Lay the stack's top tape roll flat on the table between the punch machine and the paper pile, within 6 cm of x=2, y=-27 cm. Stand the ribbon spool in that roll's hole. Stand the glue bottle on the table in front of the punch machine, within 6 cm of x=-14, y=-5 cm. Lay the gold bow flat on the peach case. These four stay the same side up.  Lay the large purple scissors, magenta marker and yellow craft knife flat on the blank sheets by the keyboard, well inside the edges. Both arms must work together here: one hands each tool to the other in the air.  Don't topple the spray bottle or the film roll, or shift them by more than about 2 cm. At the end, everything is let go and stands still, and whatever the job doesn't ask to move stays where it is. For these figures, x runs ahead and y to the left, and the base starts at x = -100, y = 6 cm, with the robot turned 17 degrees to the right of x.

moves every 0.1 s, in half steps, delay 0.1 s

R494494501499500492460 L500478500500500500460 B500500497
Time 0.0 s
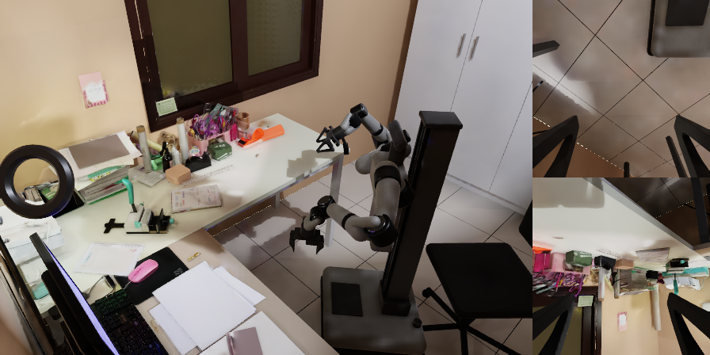C534 R555728647422563507491499400089e646745677 L537793543496600500599504489089e586707482

R490490501498500484460 L502460496500498498460
R484486500498500478460 L504438496500498498460
R482490498497500474479 L497426492498498500480e525438505
R480488500495500472500 L499424492e529434509
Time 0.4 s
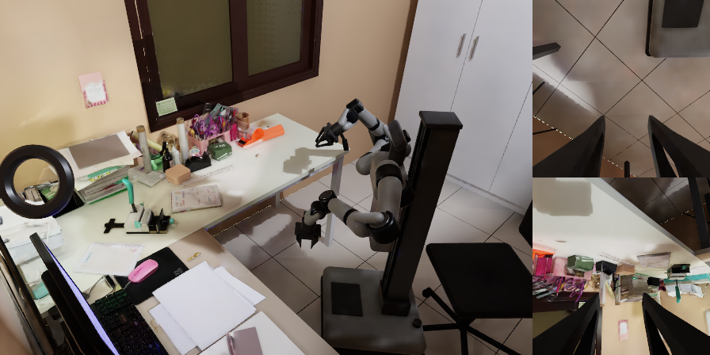C534 R553725648429570507490500400037e642739680 L538785544497600501599503488037e588703482

R486492499496500482500 L495450492
R486494499498500482500 L493450487
R486490499498500478500 L500440482500496498500
R480482498495500476500 L504422479500494496500e525412505
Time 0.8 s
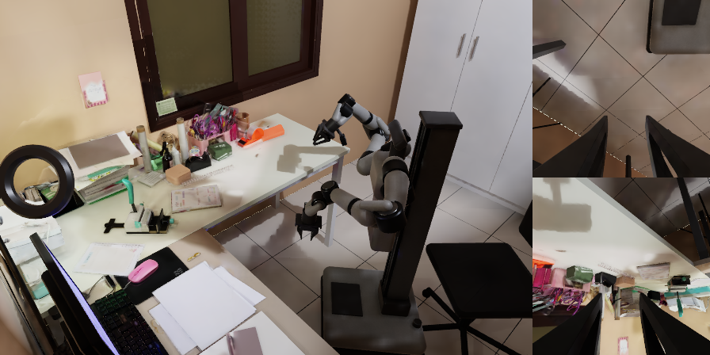C534 R551724648438578505491499400035e636730683 L537774543496600500599504489035e591693483

R490480499498502482500 L499440486e511416509
R496488500501502488500 L493466491
R492484505500502484500 L498462484502496502500
R480486502496502482500 L506448465502490498500
